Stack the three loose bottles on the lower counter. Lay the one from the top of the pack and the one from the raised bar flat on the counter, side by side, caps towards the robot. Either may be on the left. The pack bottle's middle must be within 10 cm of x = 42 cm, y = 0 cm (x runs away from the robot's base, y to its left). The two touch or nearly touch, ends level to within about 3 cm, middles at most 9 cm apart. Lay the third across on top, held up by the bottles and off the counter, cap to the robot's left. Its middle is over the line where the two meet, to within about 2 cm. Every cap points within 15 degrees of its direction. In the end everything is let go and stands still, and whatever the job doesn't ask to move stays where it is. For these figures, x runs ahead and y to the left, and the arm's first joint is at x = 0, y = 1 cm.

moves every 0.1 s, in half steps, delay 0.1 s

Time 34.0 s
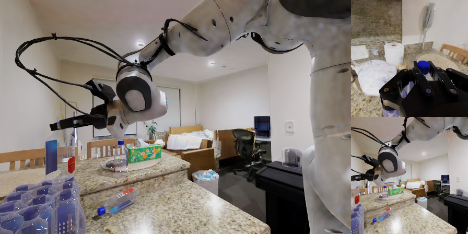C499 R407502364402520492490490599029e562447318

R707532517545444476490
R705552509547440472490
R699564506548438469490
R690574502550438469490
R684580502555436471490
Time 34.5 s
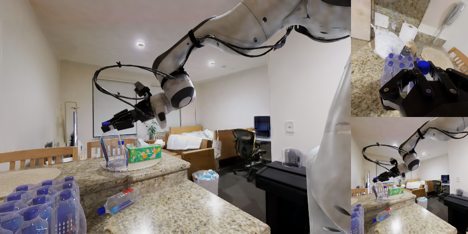C499 R439506374413540471456463582029e577445312

R680586505555436471490
R678592505555436471490
R675598507554436469490
R671602505556436469490
R667610505556436469490
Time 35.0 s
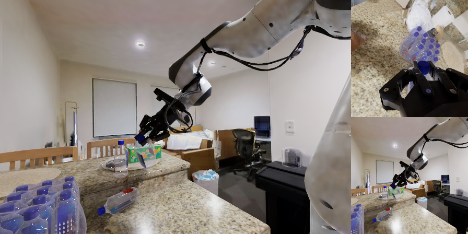C499 R468520380435566463424448540029e581445311

R662614503554436469490
R658624500554436469490
R652630502556438469490
R642640503559438471490
R634646499559438471490
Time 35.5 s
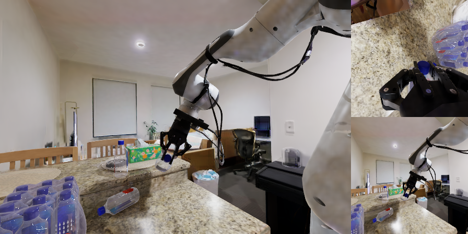C499 R491541387461588473410457488029e582445309

R622652496560438469490
R614656492560438469490
R600652489557442471490
R587648487551446473490
R571638486537458478490
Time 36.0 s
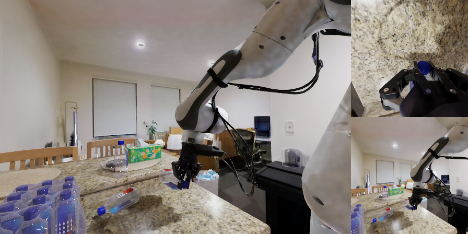C499 R506568390481598501419485444029e581445308

R559630487525470481490
R548612489511482485490
R540596492503488488490
R534574492499492490490
R530558490500494492490
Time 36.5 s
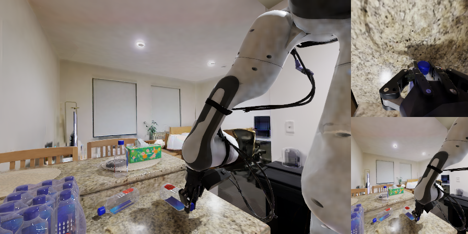C499 R511588390486598514427499432029e573445316

R527538489498496492490
R525526489498496494490
R523514487498496494490
R521510487498498494490
R523508487498498494490
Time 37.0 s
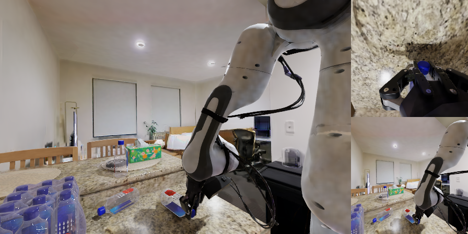C499 R512593390487598514428501431029e568446322

R523508487498498494490
R523508487
R519506487
R511502489
R506498492
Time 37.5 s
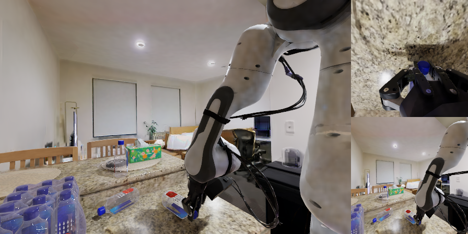C499 R514594389489598514429502430029e568446322

R502498492
R502496494
R502496496
R502496498
hold
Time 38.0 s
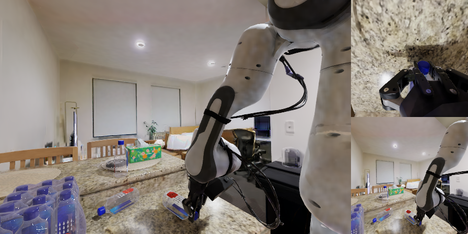C499 R515594388490599513428502430029e568446321

hold
hold
hold
hold
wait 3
R498500502500500502519
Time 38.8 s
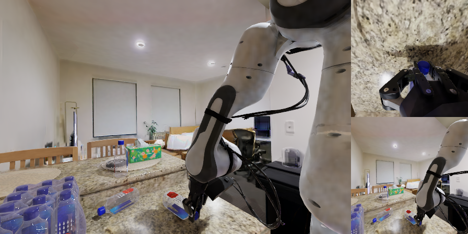C499 R515594388490599513428502430029e569446321

R498498502500500500519
R498498502500500500519
R498498502500500500512
R498494500500500500514
R500490500500500500510
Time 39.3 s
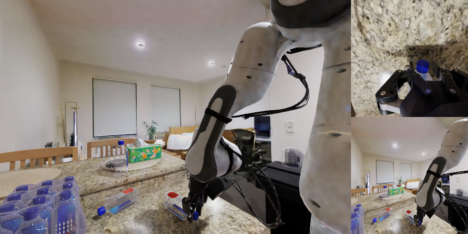C499 R515594388490599513428502430049e569446320

R496466502498500500508
R494440506496502500500
R483408521488510503500
R472386536480518505500
R457378552464530510500
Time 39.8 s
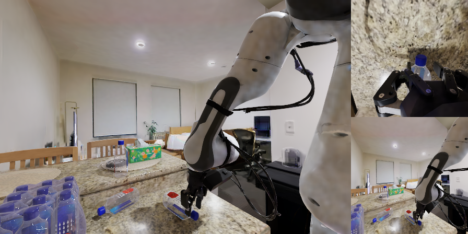C499 R514586389490599510427500432059e573445316

R441380561453542513500
R428394572443548515500
R416408581437552513500
R407428589433554514500
R399442597431554512500
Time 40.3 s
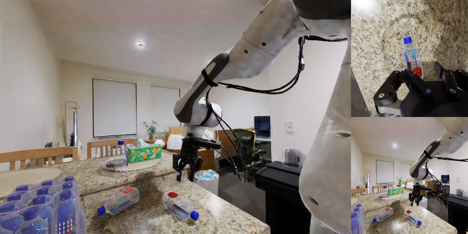C499 R506561399481597486413477457059e576445317

R391452604429554512500
R388458608429552512500
R382460610429552514500
R380460610429552514500
R378462609431552514500
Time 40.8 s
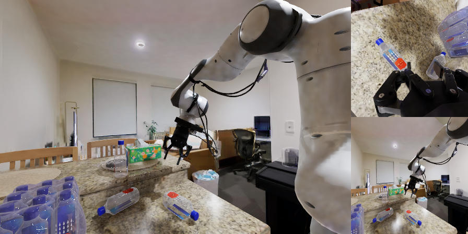C499 R491546413462582457409460504059e564450338

R376462609431552514500
R373464605431552514500
R371466601431552514500
R367470595431552514500
R363472589429552514500
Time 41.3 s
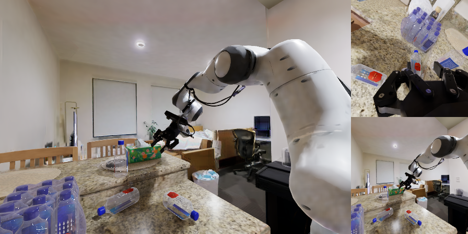C499 R471535429438556446422463551059e555461357

R362476577429552514500
R365480565429552514500
R378492550435550513500
R388500538439548511500
R411510525452540509500
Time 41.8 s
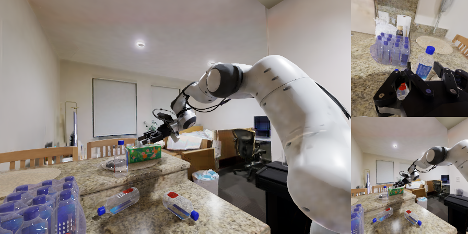C499 R449526438418528451446485583059e551469366

R433518514464532506500
R456524510476522503500
R470526510484516501500
R480526509488512499500
R485526511490510499500
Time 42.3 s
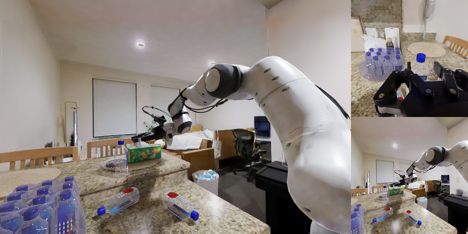C499 R440525439411518457456497590059e550470366

R487526511492510498500
R487526511492510500500
R487526511492510500500
R487526511494510500500
R488524507494508500500
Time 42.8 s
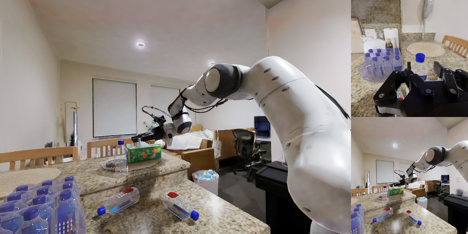C499 R440526440411517459458498591059e550470366

R490518505
R492512502
R496506504
hold
hold
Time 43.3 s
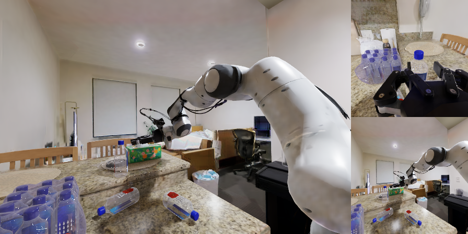C499 R438529440409516461461501592059e549470366

R500496502
R500498502
R500498502
R500498502
R500498502
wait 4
R496502498
R490502497
R471502487
R453502478
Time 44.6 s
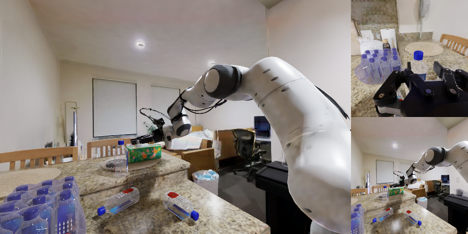C499 R438528440409516461461501592059e549470366

R439502473
R434502471
R443502475
R453502482
R465502490
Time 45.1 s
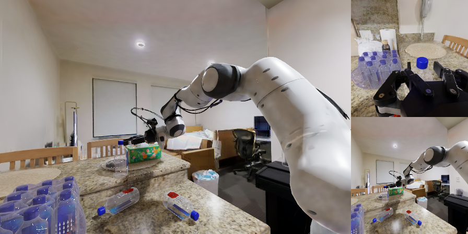C499 R428528435410516460460500592059e546471365

R474502495
R482502499
R488502501
R490502503498500498460
R492500502498500498460
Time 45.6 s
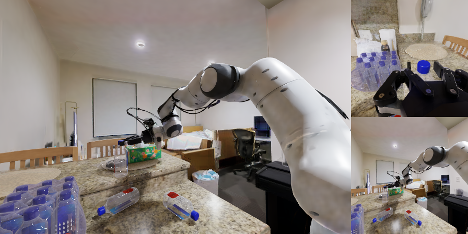C499 R425528434410516461460499592057e545471365

R492500500498500498460
R494500500498500498460
R498500500498500498463
R500500500498500498471
R502500500500500498471
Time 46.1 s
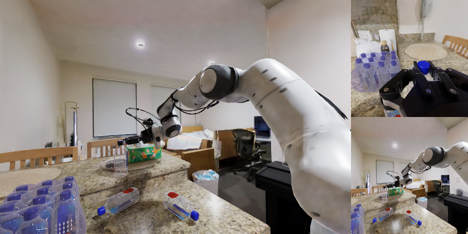C499 R424528434410516461460500592029e544472365

R502500500500500500471
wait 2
R502494498
R502488498
R512462491
R519436485
R552420461506496498490
R583414438510492497490
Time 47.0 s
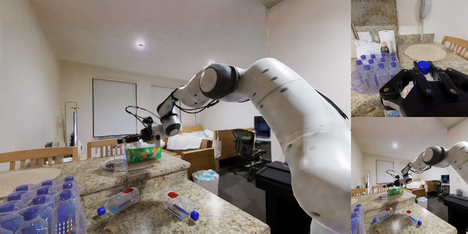C499 R423524434409516461460500592029e545470364

R619438410524480493490
R642466390535468488490
R654496380549458487490
R654516376559450489490
R650532376563444489490
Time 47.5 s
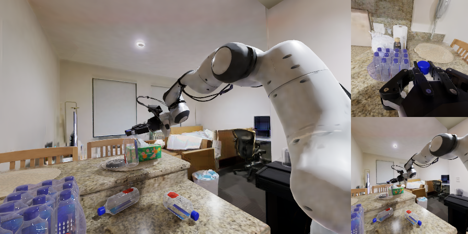C499 R440515423417529452447486583029e553460354

R646542376565442489490
R642550378567440488490
R640554378568440490490
R636562377568440490490
R632570377568440490490
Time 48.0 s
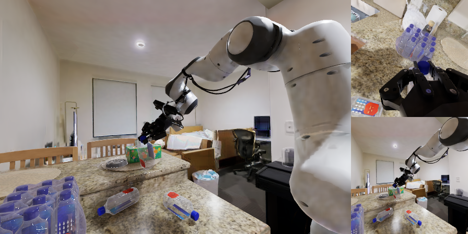C499 R462523406440557444421465549029e560452342

R626582381569440488490
R620592386569438488490
R616602392571438488490
R613612396571438488490
R607622406571438488490
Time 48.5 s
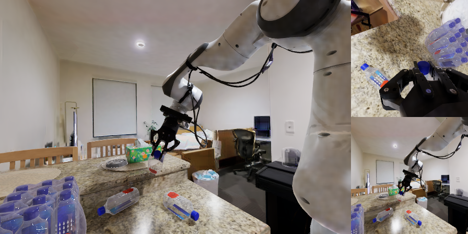C499 R480538391464582456408461503029e568446324

R606628412571436488490
R596636427569436486490
R591640437569434486490
R582638452567436486490
R574636462565438487490
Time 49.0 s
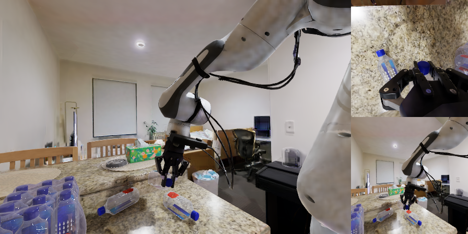C499 R491562379481597486413477457029e575445309

R567624472553448487490
R561616481541458488490
R554600491526470491490
R546592500514478491490
R540578506506484494490
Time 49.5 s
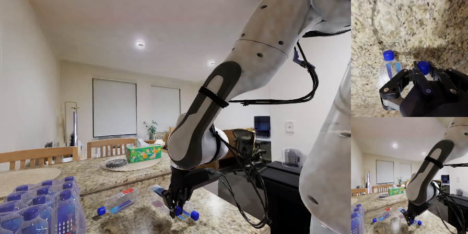C499 R498583375486598511424497435029e572445308

R537566510504486494490
R535550510502488494490
R535538510502488494490
R530524506502488494490
R528514505502488494490
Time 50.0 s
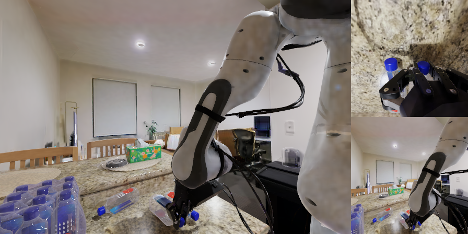C499 R501593377487598512425498434029e566446316

R524508503502488496490
R524506501504488496490
R522504501502488496490
R524506499502488496490
R522506499502492496490
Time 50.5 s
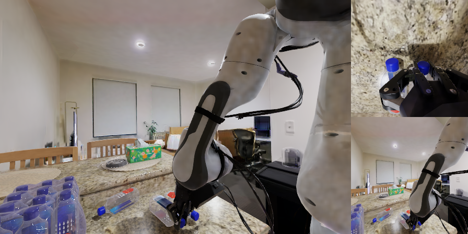C499 R502593378487598512426498433029e565446318

R520504499502494496490
R512500499
R506498498
R502496498
R500496498
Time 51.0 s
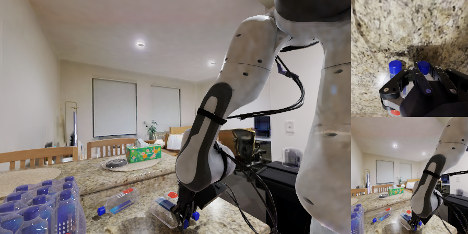C499 R504595378489599512429500430029e566446318

R500496498
R500496498
R500496498
hold
hold
hold
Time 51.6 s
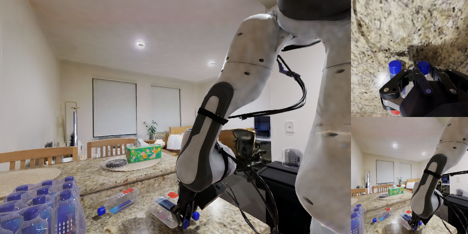C499 R504594378489599512429501430029e566446317

hold
hold
R498500500498502500519
R498500500498502500519
R498500500498502500519
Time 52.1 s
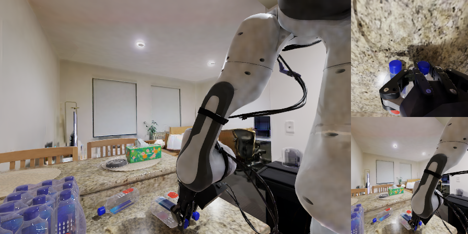C499 R504594378489599513429501430033e566446317

R498500500498502500512
R498494498498502500512
R498488498498502500508
R490458499498500500506
R482428499500498500500
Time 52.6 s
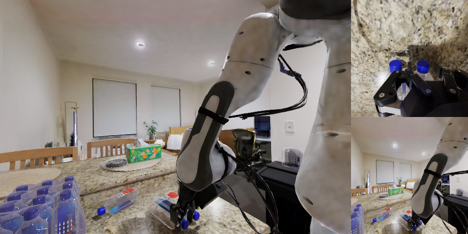C499 R505593378489599512429501430057e567446315

R450398505500486500500
R422378510502472498500
R391380514502450496500
R371394519504430494500
R355418526501418490500
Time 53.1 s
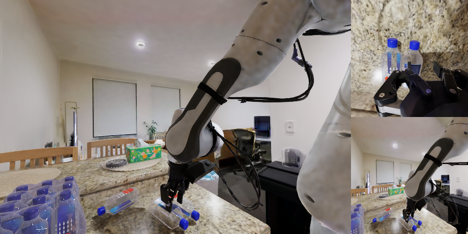C499 R494575379488598513439503421057e573446307

R345442532501412488500
R334466539499410486500
R326486543497408486500
R318504546497406486500
R314516546497406486500
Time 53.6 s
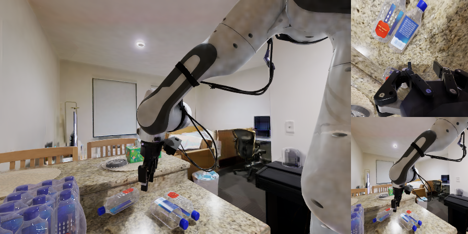C499 R469560384488599512487510401057e566446316

R312532546497406486500
R310542546497406484500
R320562546497406486500
R328576543497406486500
R356592538497412488500
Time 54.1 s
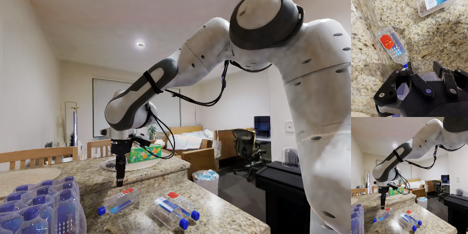C499 R441561390491599508543511410057e547454335

R382602532499420488500
R415596523497438490500
R439586515498454492500
R458562508498470496500
R470544504498480498500
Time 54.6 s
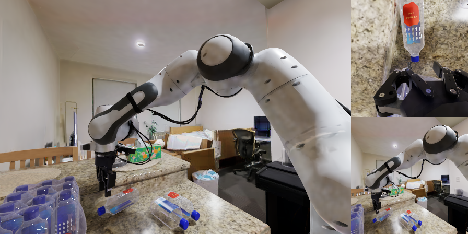C499 R426574395494600506574508433057e533466348

R478530499498486498500
R482524497498490498500
R484524497498490498500
R484526497498492498500
R486528497498492498500
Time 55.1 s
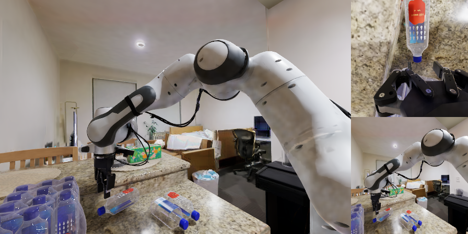C499 R424575396494600506577508436057e532469350

R486526497498494498500
R490520499
R492510500
R498500504
R500494504
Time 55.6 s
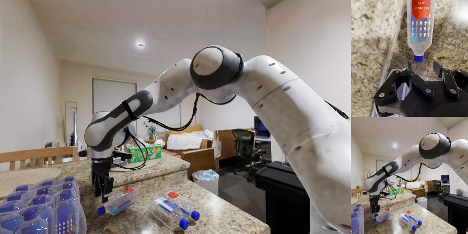C499 R422579395495600504579507439057e529471351

R504494502
R504496500
R506498500
R506498500
R506498498
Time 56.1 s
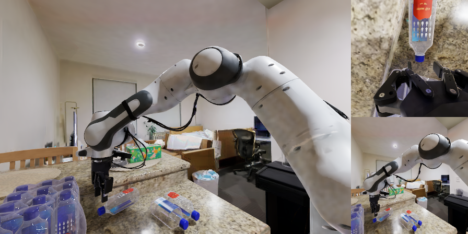C499 R422579396495600504579507439057e529472351

R506498498
R504498498
R504496498
R504502498
R504506498
R502524496
R500540496
R498556496
R492568498
R486570501
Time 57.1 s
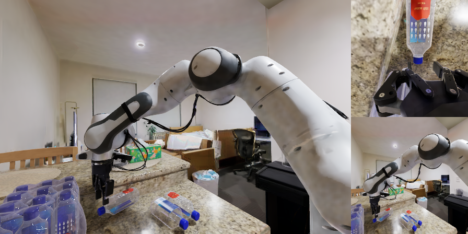C499 R423582395496600504579505439057e528472351

R484568503
R484558503
R484548503
R484538503
R484530503502504504500
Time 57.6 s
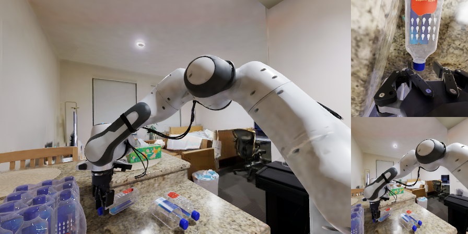C499 R423592395497600504580505440057e526476353

R484522503502504504500
R484518503502504504500
R484514503502504506500
R484512503500506506500
R484512503500506504460
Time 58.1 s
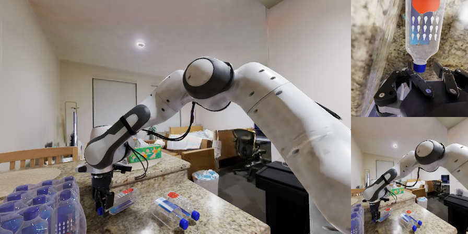C499 R423593395497600504580505441057e525477353

R486512503500506504460
R488512503500504504460
R488508501500502502460
R492504500500502502465
R494500500500500500471
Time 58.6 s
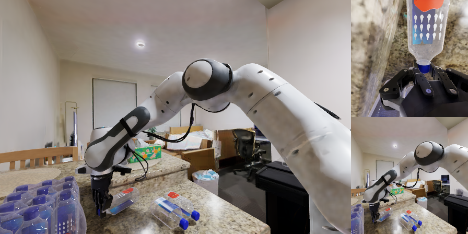C499 R422595395495600505579507439029e525477354

R496500500500500500472
R496500500500500500472
hold
hold
hold
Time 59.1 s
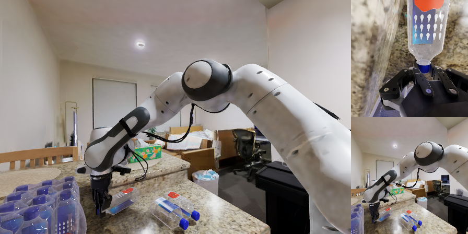C499 R421595396495600505579507439029e525478354

R502498496
R504496496
R509482487
R517468479
R531436472
R548404467
R586376467
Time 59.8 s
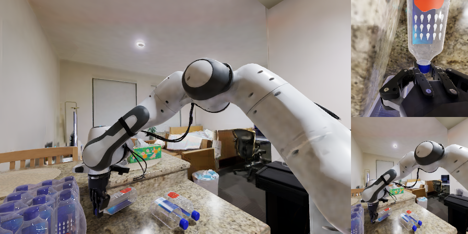C499 R420592394494600505579508439029e526476353

R622360466
R664370465496506496490
R694390464496506496490
R716422461498510496490
R726446458498514496490
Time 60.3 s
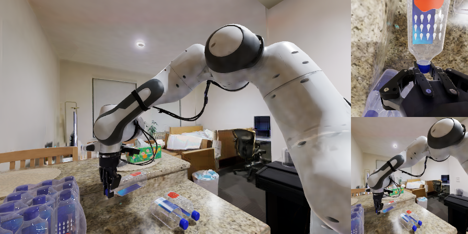C499 R435571391494600506577508437029e540461344

R720474456500514498490
R708492459500514502490
R684516464500512502490
R663534469502508504490
R623544475502504504490
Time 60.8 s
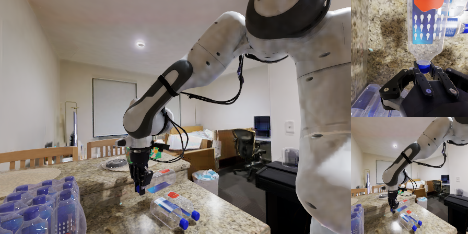C499 R466569387497600505571505430029e556449328

R593550479
R561542485
R544532490
R532518494
R526510499
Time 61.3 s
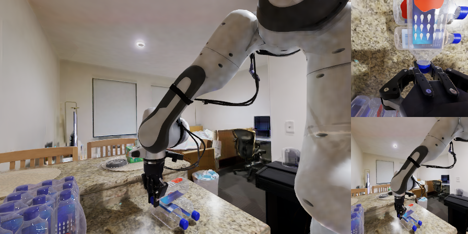C499 R478578384497600506570506429029e560447324

R522504501
R520502501
R520500501
R520500501
R520500501
